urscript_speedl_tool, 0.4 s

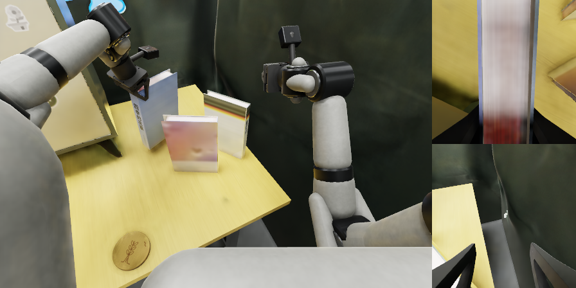R 159 294 555, -16 42 89, 98 -1 17, 52. L -230 360 562, 12 95 28, 80 7 -60, 35. Base. Camera 614, 0 72 70, 100 0 0

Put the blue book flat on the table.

speedl(in_tool([0.000, 0.000, 0.000, 0.00, 0.00, 0.00]), a=5) # right
rq_move(105) # right
speedl(in_tool([-0.049, 0.043, -0.072, 0.25, 0.11, -0.06]), a=5) # left
rq_move(255) # left
set_base([0.000, 0.000, 0.000])
